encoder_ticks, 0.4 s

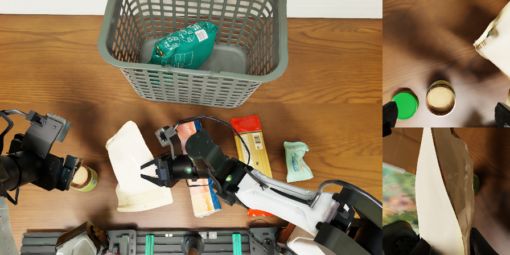R joints 52 89 35 29 -34 49, 177 123 143, 3 93 -36, 44 -33 -83, 30. L joints 28 59 64 -79 23 50, 194 287 222, 41 -19 -89, -40 -92 1, 82. Camera 61 29 788, 33 -4 -94, -2 -100 3
2635,3063,2444,2377,1659,2604,30,2364,2720,2778,1148,2305,2613,82

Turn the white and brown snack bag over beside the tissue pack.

2713,3169,2520,2301,1828,2742,0,2365,2720,2778,1148,2305,2613,83
